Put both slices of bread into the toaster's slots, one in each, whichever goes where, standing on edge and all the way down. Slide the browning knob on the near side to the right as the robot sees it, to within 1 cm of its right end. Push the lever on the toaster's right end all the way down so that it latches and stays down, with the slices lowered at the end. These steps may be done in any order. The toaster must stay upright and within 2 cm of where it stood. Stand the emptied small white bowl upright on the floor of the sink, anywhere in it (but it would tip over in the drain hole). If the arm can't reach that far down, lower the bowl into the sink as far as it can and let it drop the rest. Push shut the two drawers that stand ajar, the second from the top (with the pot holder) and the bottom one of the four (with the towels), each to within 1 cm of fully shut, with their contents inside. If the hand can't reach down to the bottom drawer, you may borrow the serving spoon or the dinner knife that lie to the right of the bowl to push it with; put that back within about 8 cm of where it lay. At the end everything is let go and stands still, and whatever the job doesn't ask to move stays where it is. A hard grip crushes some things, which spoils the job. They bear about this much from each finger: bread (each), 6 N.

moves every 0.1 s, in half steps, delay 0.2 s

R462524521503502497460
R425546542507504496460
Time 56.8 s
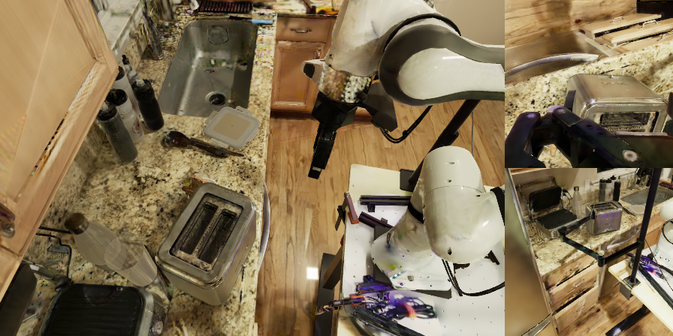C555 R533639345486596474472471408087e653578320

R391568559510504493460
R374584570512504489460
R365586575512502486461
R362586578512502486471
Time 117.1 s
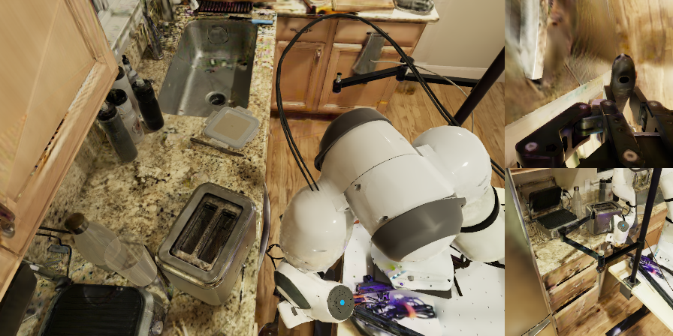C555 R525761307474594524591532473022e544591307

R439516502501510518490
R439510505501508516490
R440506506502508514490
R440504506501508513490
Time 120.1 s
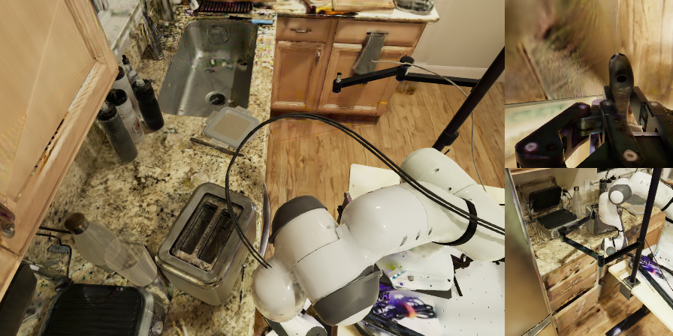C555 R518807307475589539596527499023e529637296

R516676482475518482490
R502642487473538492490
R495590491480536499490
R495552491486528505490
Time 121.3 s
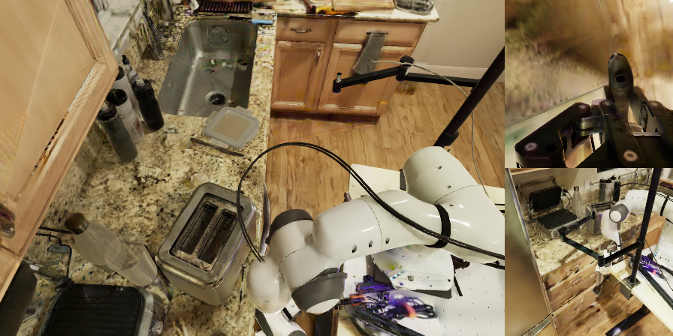C555 R513835305479591535590532471023e528666306

R509514498499494501490
R511514498497494500490
R510514499499492499490
R508512500499494499490
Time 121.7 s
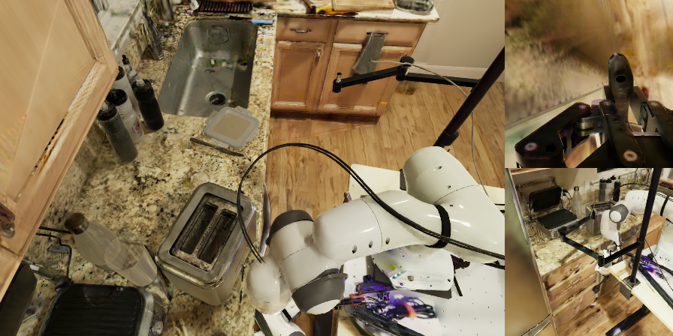C555 R512836304478591535590533470023e528666305

R508508500
R510506499
R510502499
R510500499
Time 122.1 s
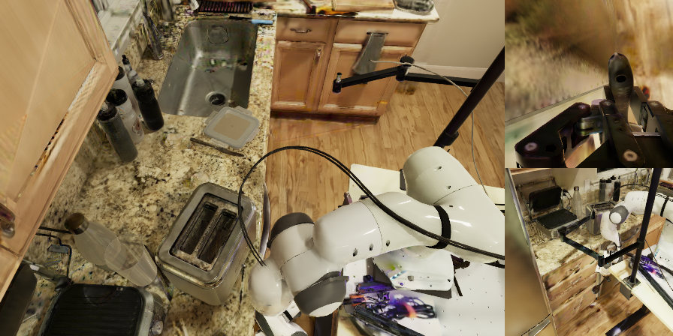C555 R512837304476591534590534473023e529667305

R507500499
R507498499
R504498499
R503498500
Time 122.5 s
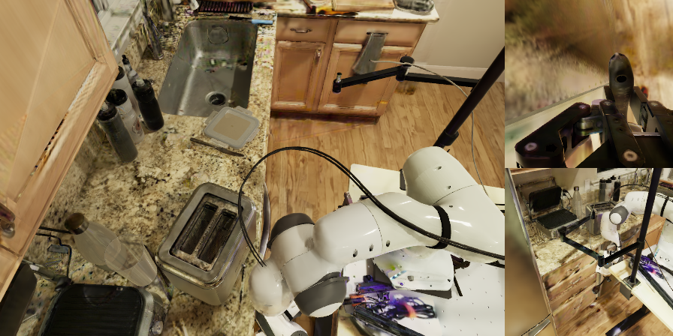C555 R513838304477591534590533473023e529668305

hold
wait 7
R527482535508480485490
R552468569513460469490
R571448609526462457490
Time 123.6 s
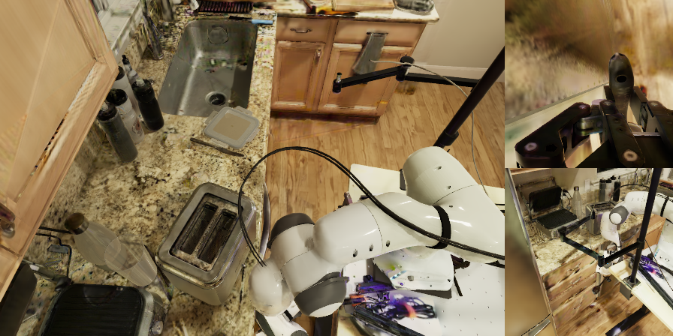C555 R514838305478592533591531474023e529667305

R575428632536470453490
R574398627537494460490
R575376611535512470490
R574348586526526478490
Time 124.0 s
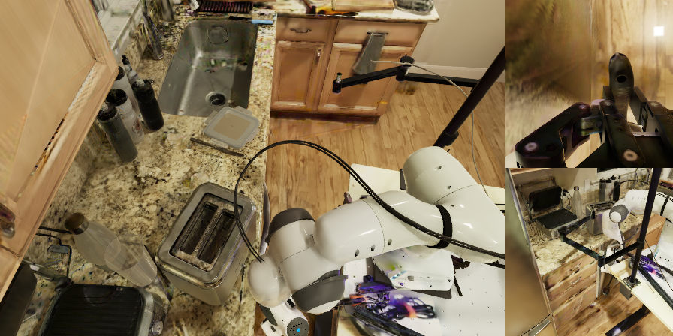C555 R524832323491590544599513493023e527661306

R572326569520534484490
R569310556515534484490
R565300549509530481490
R570300549502522479490
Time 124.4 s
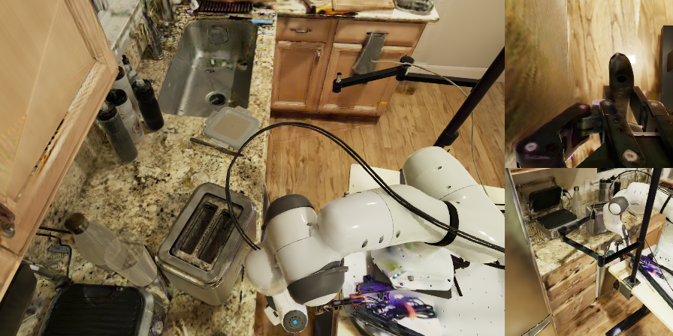C555 R535811334507585552597505478023e525643310

R577302554497516476490
R578304555492516477490
R577308554485516478490
R560308553482522484490
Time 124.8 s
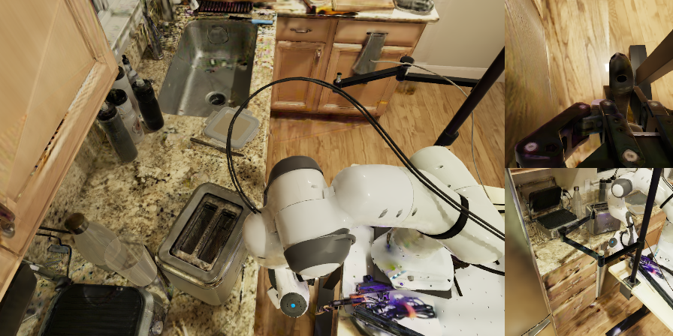C555 R544790341519584551596496471023e526623317

R544306557481526488490
R526306560478532496490
R514304566477536502490
R506306571476540509490
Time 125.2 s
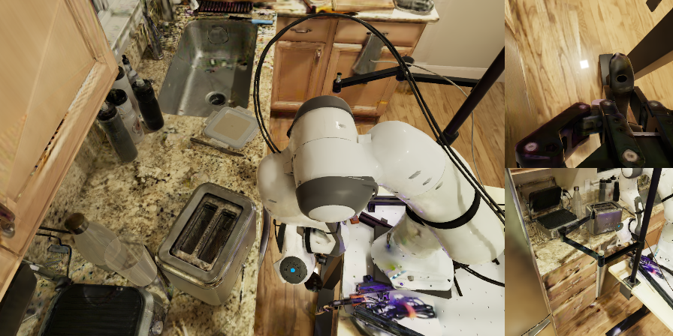C555 R552766350532585541591485461023e537598331

R501306575475540515490
R494310579475542523490
R490312580473542527490
R485314582469542534490
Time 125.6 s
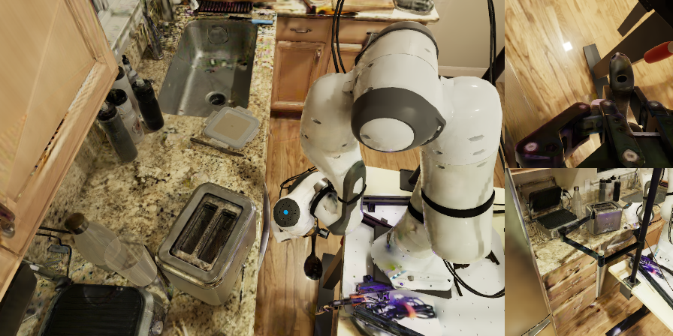C555 R552743361535591522580483443023e562575341

R481316580466542540490
R471322581461544549490
R461330579457544556490
R430360586462548559490
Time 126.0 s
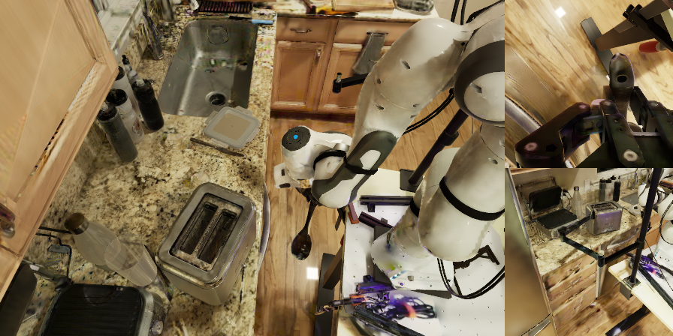C555 R549719375522598499566485427023e592563338

R397388598469550561490
R364434598478552553490
R342472594484552545490
R331508594493552537490
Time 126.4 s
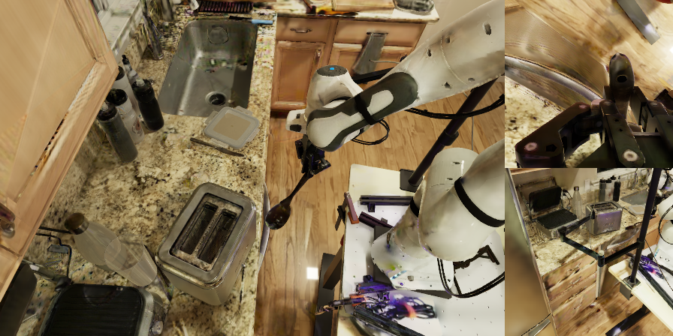C555 R539702388487597482547489412023e606562336

R326532601500554530490
R326550606506554524490
R326556609508556523490
R324560611512556522490
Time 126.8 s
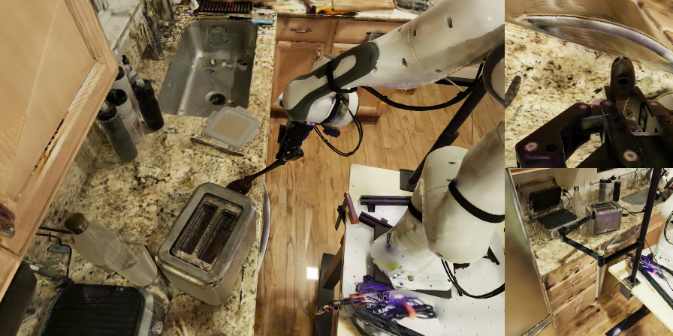C555 R517702398463591484520491402022e593564341

R322562608513556523490
R318566603515556525490
R316568599516556526490
R329564592515550525490
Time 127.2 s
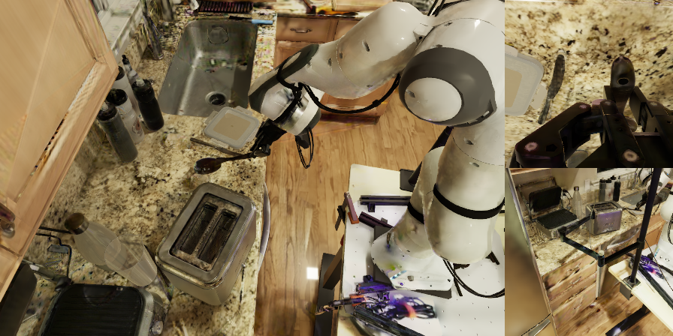C555 R495710411450587502489496401022e569572345

R344560584516546523490
R370560571513534518490
R390560558514526515490
R418562541511514509490
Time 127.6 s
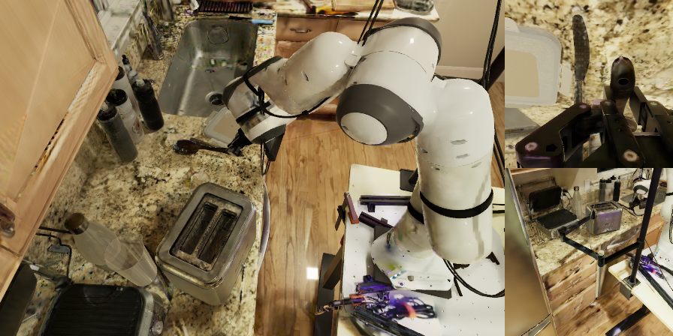C555 R476718421443580520463497407022e551584347

R439560532508508506490
R454550524508502503490
R461540517507500505490
R463522513507498505490
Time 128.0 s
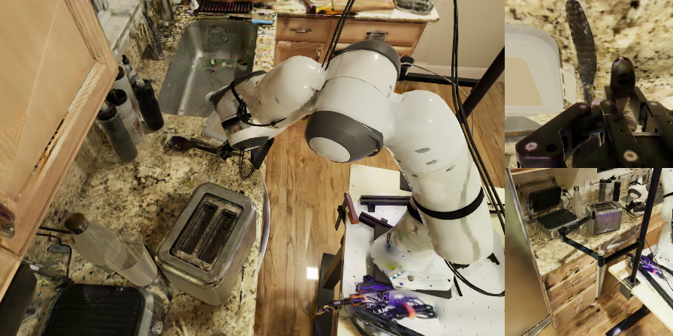C555 R470728425444579526456498410022e542593347

R466512507505496506490
R469506504504496504514
R469504502504496504513
R470502500504496504513
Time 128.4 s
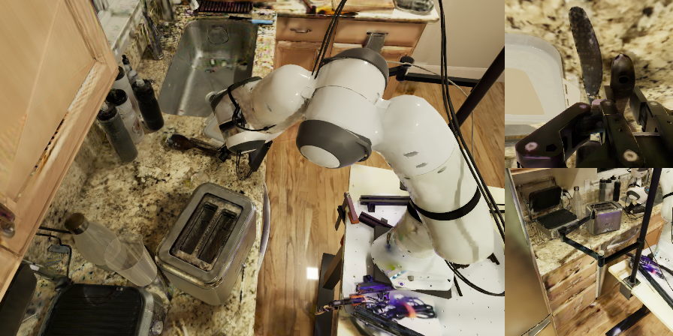C555 R469730426444578527456500410022e539596348

R470502500504496504508
R473502500503496506500
R482504501
R490502501
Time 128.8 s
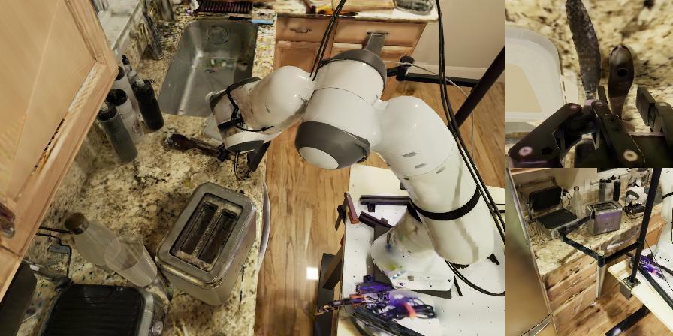C555 R466730426443577527457500410036e539597348

hold
hold
hold
hold
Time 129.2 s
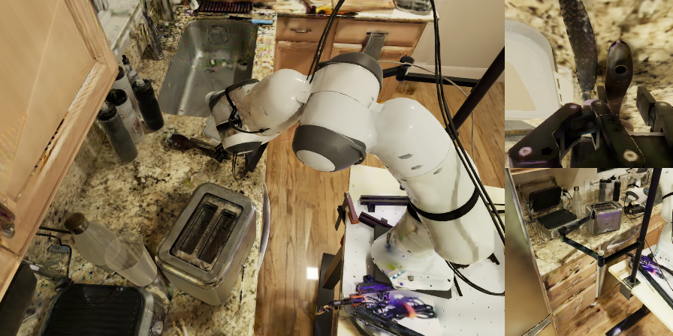C555 R465731427442577527457500409036e538598348

R503498497
R503498497
R503498497
R503498497
R503498497
R503498497
R503498497
R503498497
R503498497
R503498497
R503498497
R503498497
hold
hold
R501496499
R500496500
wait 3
R512466492
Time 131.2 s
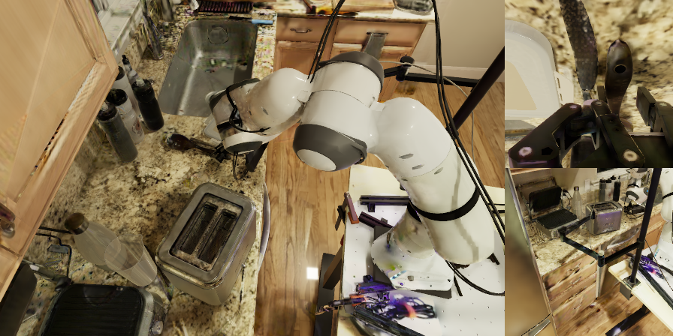C555 R465730427442576527457500410036e538597347

R523430487
R549422452494498500500
R570424419489498500500
R592448382480496499500
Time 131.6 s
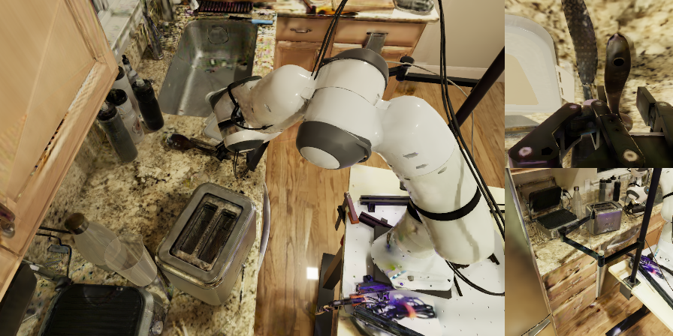C555 R467725425441576527457499410036e542593346

R606466358477494499500
R609478344474492502500
R608480340473492503500
R605478343473492506500
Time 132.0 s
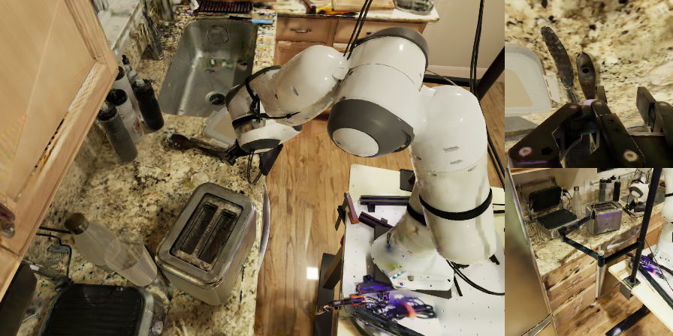C555 R480720408441578519457490410036e553581343

R602474346473494509500
R601470350473496509500
R598470352474496510500
R595468355476498509500
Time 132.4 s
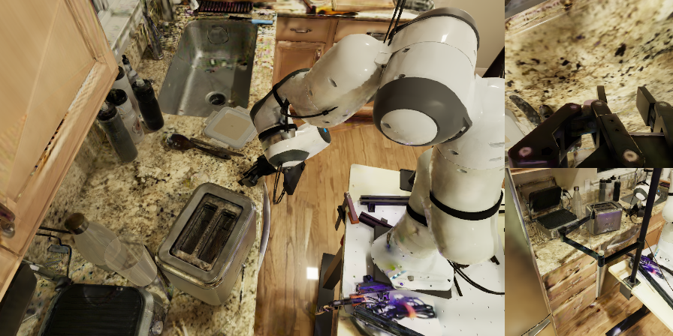C555 R496721385439579506461476411036e566571340

R591468356476498509500
R576470361476498509500
R562472367474498510500
R536478366474500510500
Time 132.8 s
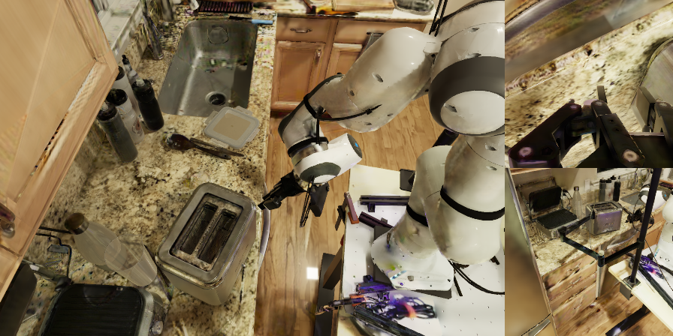C555 R513719359437577492464462415036e581565337

R517486365473500509500
R480496361473500506500
R452508359472500505500
R422518362470500503500
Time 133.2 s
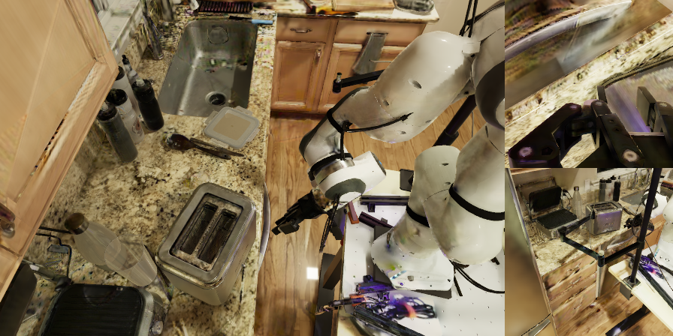C555 R518718340433573483468451419036e587563335

R404532363470500500500
R394544400475502496500
R388552432480502494500
R401554472488504492500
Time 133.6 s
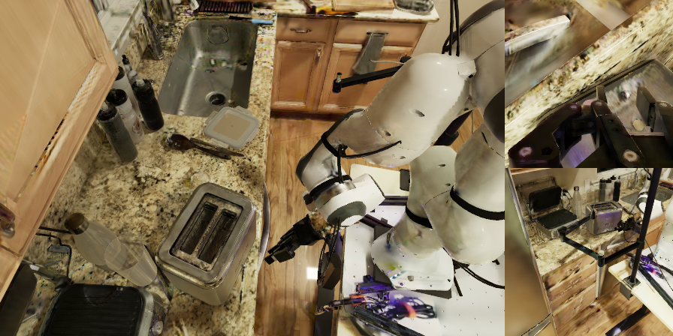C555 R509718319430566472473439426036e581565330

R414550501492504491500
R439542510495504491500
R459532508496504493500
R473522506496504493500
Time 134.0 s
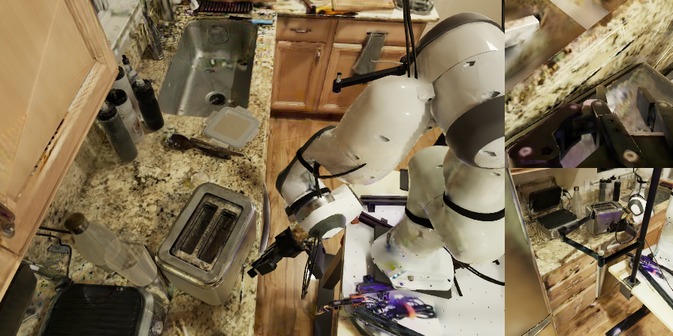C555 R498722316430565469473436428036e571568327

R477516505495504494500
R479514503495504494500
R479512503495502494500
R481514504497502494500
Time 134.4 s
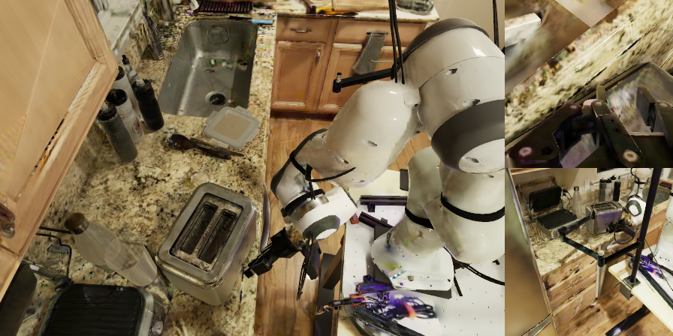C555 R497723316431565469472436429036e567570327

R489512502
R497510503
R501506501
hold
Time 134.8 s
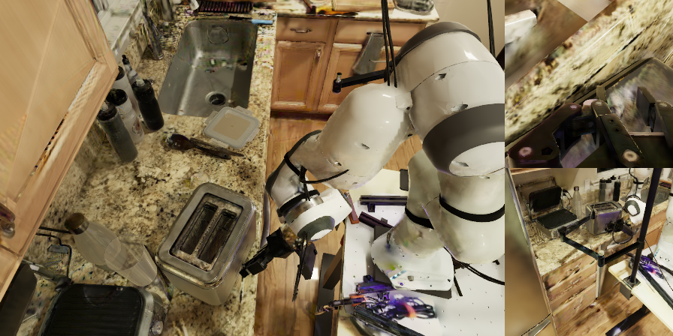C555 R494725316431566469470435430036e565571326

R503498500
R503496500
R501496499
R501494499
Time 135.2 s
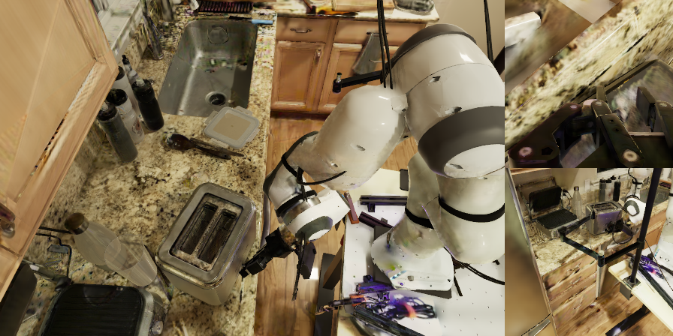C555 R494726317432567469469436430036e564571327

R501494499
R501494499
R501494501
R501494501
R505494512
R510494523
R516496532
R520496539
R523496539
R524494538
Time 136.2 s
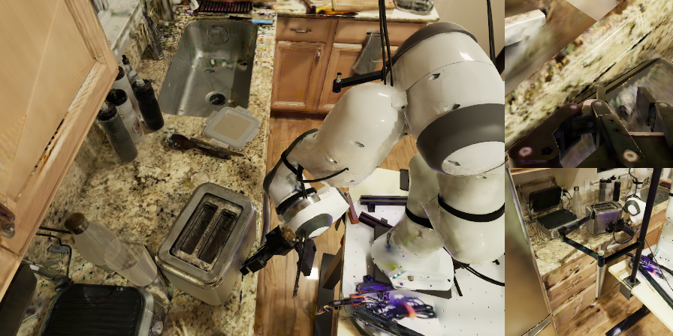C555 R495726320433567469469437429036e565571328

R523494536
R523494536
R520492531496502504500
R517492528496502504500
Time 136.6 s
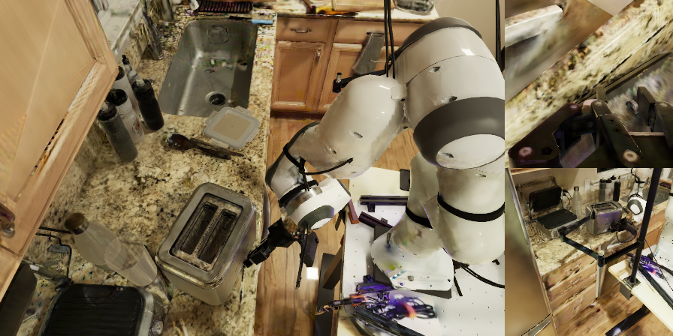C555 R498726325434568469469438428036e565570330

R513492518496502504500
R509492510497502506500
R521488502497502506500
R537484499
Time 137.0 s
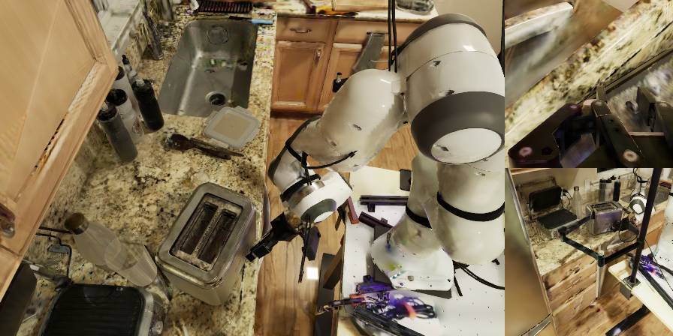C555 R499726328434568469469437429036e566570331

R557478499497502506524
R571472500497502506524
R581464502498500507521
R585458501500500508512
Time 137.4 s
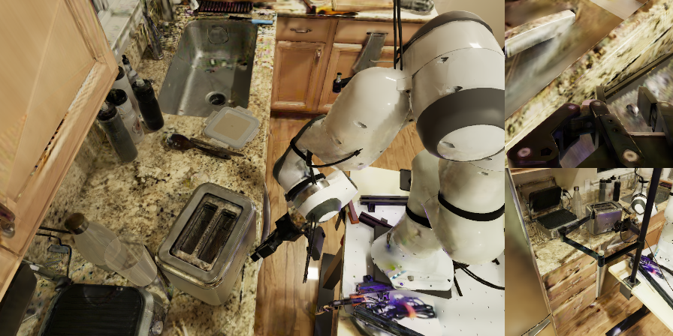C555 R505725328434569469467437430048e570569332

R561462501501500510500
R537468499501500510500
R517476498501498510500
R507484499500498508500
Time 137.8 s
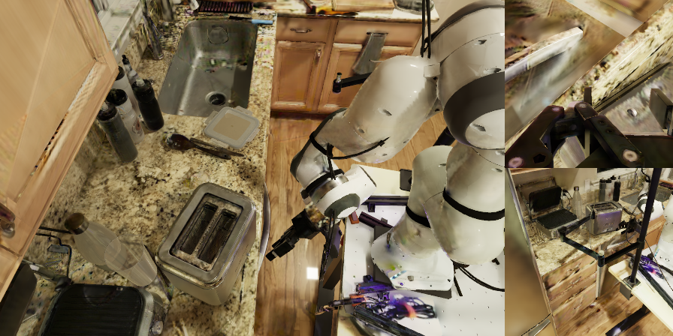C555 R515722328434569469467437430060e577566333

R503490500501498507500
R503492503501500507500
R501492501
R501494501
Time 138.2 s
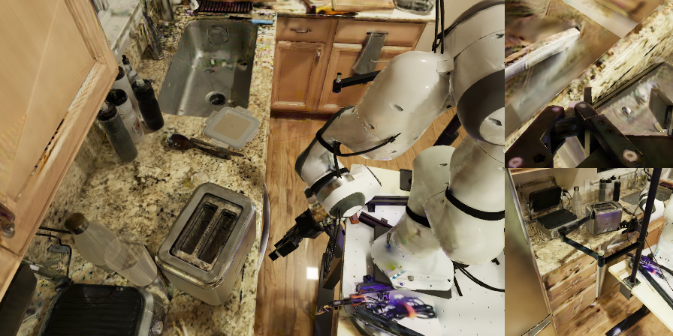C555 R515721328433568469468436430060e580565333

R500496500
hold
hold
hold
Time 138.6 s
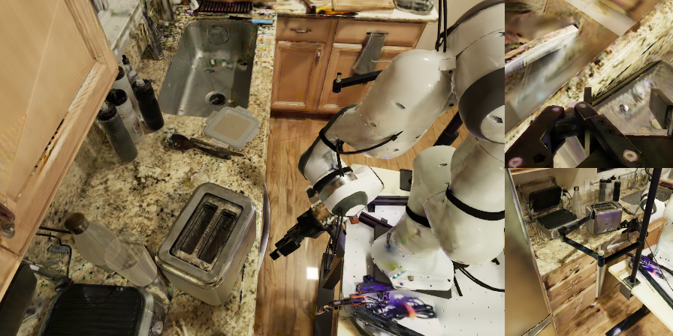C555 R516720328432566469470436430060e581565334

hold
hold
hold
hold
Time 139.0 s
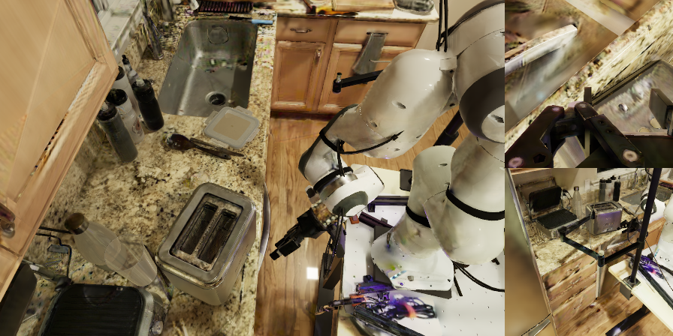C555 R516720328432566469470435430060e581564334

hold
hold
hold
hold
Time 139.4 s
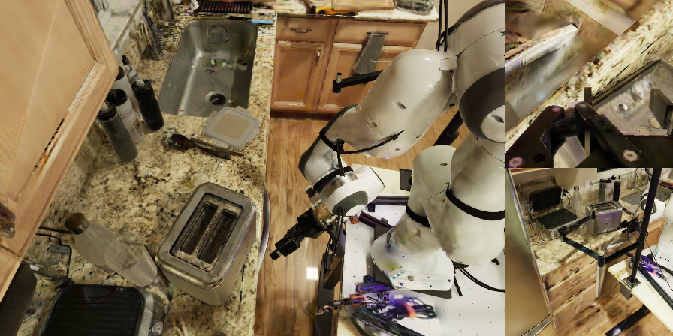C555 R516720328432566469470435430060e581564334

hold
hold
hold
hold
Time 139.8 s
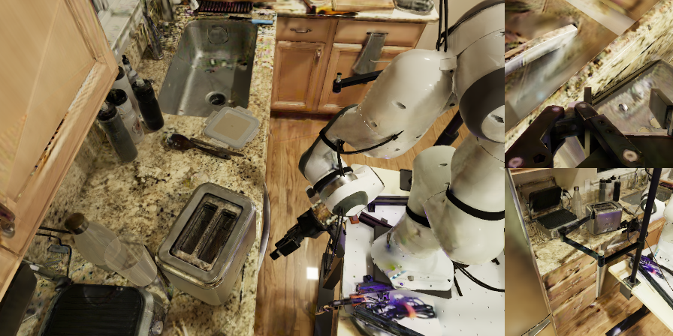C555 R516720328432566469470435430060e581564334

done
